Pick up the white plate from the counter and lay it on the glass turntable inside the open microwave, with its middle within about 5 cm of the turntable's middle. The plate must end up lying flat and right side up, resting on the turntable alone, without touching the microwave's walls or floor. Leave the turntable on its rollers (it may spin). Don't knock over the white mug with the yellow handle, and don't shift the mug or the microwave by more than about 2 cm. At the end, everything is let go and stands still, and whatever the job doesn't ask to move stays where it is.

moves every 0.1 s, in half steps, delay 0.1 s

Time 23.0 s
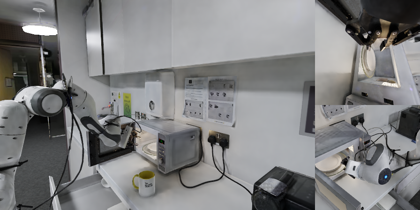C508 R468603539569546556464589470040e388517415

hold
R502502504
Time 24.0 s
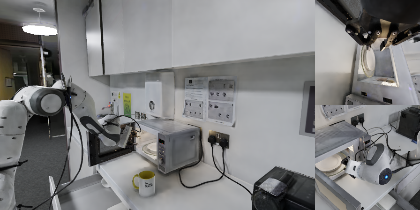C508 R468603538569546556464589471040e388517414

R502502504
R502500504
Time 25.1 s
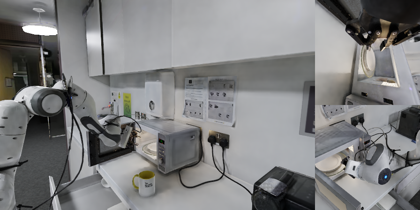C508 R469603539569546556464589471040e389517415

hold
hold
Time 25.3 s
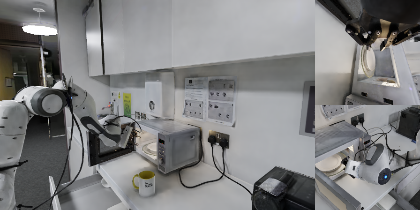C508 R469603539569546556464589471040e389517415

hold
hold
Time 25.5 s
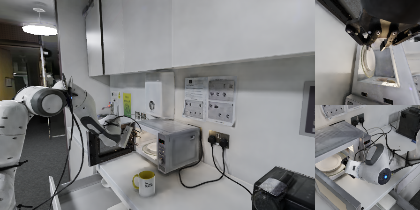C508 R469603539569546556464589471040e389517415

hold
hold
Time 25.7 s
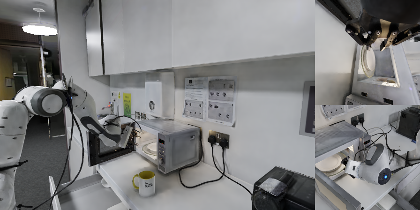C508 R469603539569546556464589471040e389517415

hold
hold
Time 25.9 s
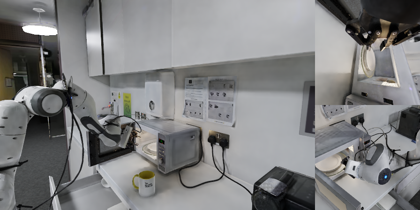C508 R469603539569546556464589471040e389517415

done
